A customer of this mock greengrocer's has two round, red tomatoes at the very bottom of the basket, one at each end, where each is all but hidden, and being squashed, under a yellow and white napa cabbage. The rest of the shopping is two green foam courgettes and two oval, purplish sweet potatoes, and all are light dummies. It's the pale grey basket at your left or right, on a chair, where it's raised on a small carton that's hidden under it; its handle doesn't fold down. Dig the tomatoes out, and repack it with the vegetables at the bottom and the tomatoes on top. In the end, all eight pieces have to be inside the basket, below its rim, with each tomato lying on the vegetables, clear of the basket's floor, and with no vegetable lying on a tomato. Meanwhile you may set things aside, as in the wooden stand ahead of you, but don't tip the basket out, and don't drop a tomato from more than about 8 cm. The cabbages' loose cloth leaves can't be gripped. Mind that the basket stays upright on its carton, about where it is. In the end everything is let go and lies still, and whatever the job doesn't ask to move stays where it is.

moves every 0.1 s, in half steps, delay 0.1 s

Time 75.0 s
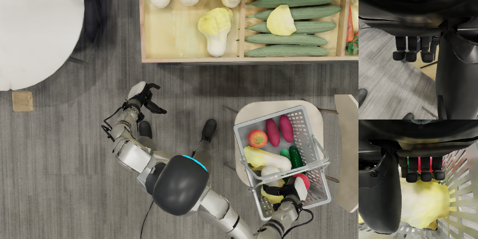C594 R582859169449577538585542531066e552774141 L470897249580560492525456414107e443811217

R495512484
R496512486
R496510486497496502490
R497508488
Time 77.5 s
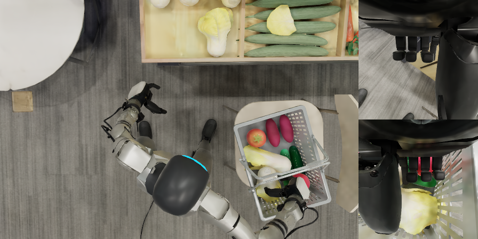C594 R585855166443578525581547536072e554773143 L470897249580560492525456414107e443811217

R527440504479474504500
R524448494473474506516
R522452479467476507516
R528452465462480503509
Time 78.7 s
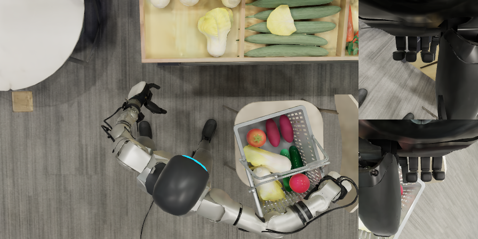C594 R609816168459585467579551533084e563766159 L470897249580560492525456414107e443811217

R540400562499486465500
R528406580507486467500
R520412592513484468500
R509438573512488475500
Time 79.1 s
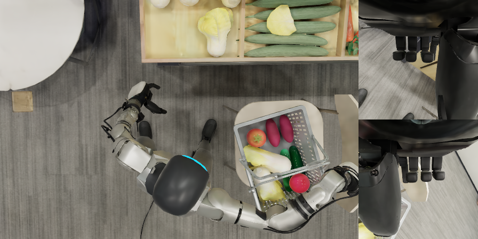C594 R615801181479592467584534542084e564763163 L470897249580560492525456414107e443811217

R506460549508494483500
R502472537510496489500
R502472537510496489500
R500474536510494489500
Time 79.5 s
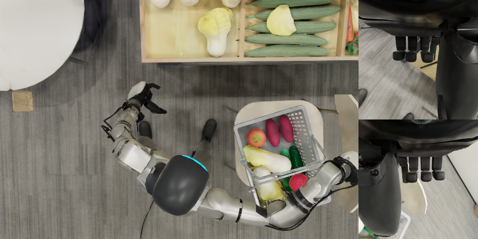C594 R615797188485594470585528546084e564763166 L470897249580560492525456414107e443811217

R500472540511494488500
R500472540512494490500
R500472540512494490500
R497474540512494490500
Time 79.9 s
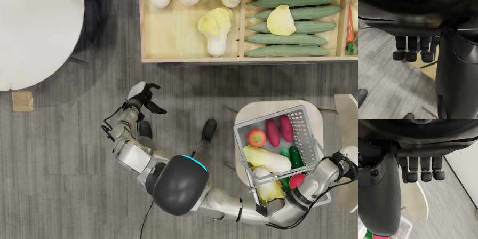C594 R614795193489596474584523549084e565763167 L470897249580560492525456414107e443811217

R496476541513494491500
R495476544513494491500e499488503
R494476542513494491500e499488503
R491484542512494492500
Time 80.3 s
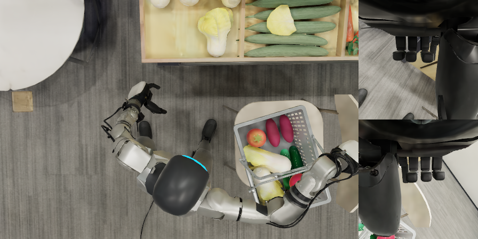C594 R613792199493598479584517552084e565763168 L470897249580560492525456414107e443811217

R490488540513494494500
R491484542514494493500
R493482540513494491500
R488484541514494493500
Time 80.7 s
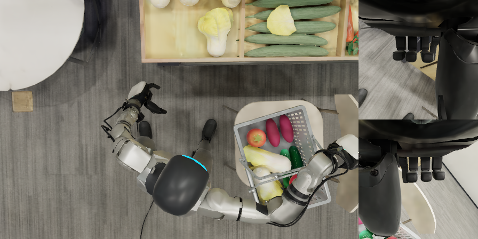C594 R611793204494599484583513554084e565763168 L470897249580560492525456414107e443811217

R487486539516494492500
R485488539517494494500
R484488541517494494500
R484488541520494494500
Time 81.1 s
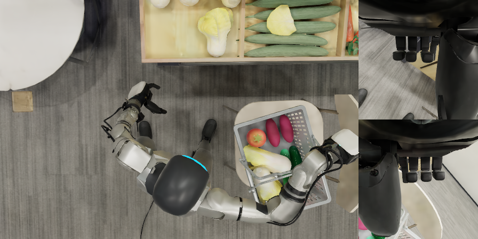C594 R609794209496599490582509557084e565764168 L470897249580560492525456414107e443811217

R484490541520494494500e498492494
R483488540520494494500e499492496
R480496532517494496500
R481502529517494496500
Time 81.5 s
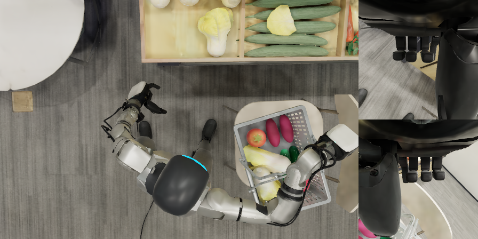C594 R606795213496600497581505559084e565764167 L470897249580560492525456414107e443811217

R480500528519496497500
R481494529523496495500
R481492529523496495500
R482492531522496493500
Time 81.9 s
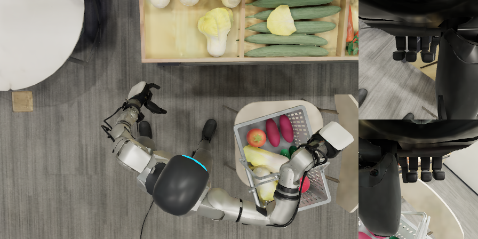C594 R601800216494600504579502561084e564766165 L470897249580560492525456414107e443811217

R487490528520496494500
R488492522520496494500
R486498519520496494500
R486498519520498494500
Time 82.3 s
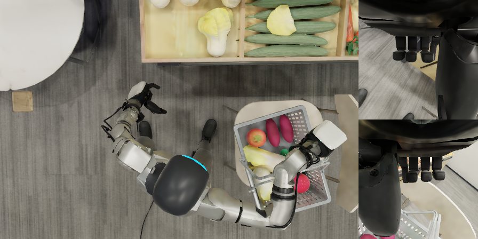C594 R598804217493599510579499562084e564767163 L470897249580560492525456414107e443811217

R487494520520498494500
R487494520520498494500
R486498519520498494500
R487496520519498492500
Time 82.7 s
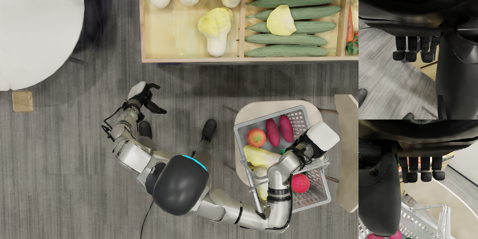C594 R594809217492598516579496561084e563769160 L470897249580560492525456414107e443811217

R487496520519498492500
R490498518519498492500
R491498515519500492500
R492496517518500491500
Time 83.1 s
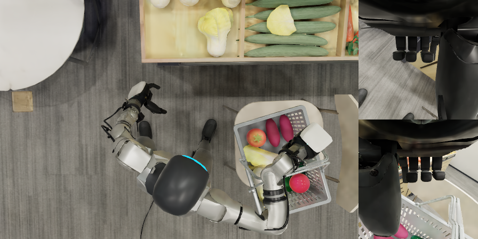C594 R591814217491597521580494560084e562772158 L470897249580560492525456414107e443811217

R490496518518500491500
R491498515518500491500
R489504512516500492500
R490502514516498492500
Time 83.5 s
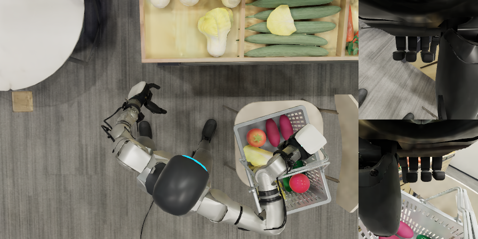C594 R588818217492596527581491558084e561775157 L470897249580560492525456414107e443811217

R490502514514500493500
R490502514513502494500
R489504512513502494500
R488506510513502494500
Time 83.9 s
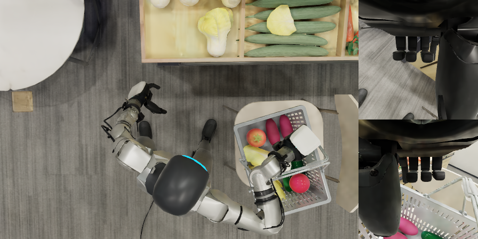C594 R585823217492595530582489556084e560779156 L470897249580560492525456414107e443811217

R489504512514502493500
R489506512514502493500
R488508510513504494500
R488506510513502494500
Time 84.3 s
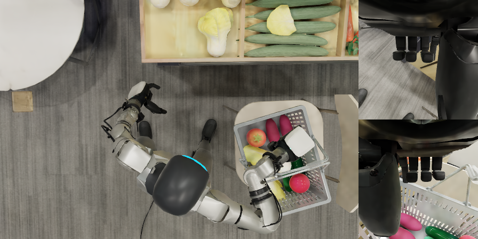C594 R582828217492594534584488553084e559783156 L470897249580560492525456414107e443811217

R488506510511504495500
R489506512511506495500
R489508512509508496500e486538512
R488512508508508497500e481542508
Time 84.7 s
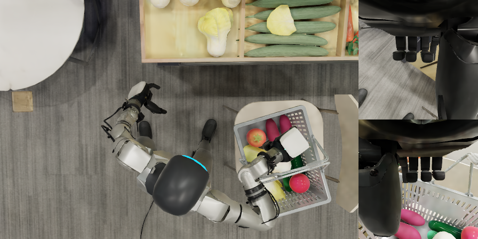C594 R580832216493593536586488549084e558787157 L470897249580560492525456414107e443811217

R494508509508508495500
R495504510510506493500
R489512509509508496500
R490508511508506497500
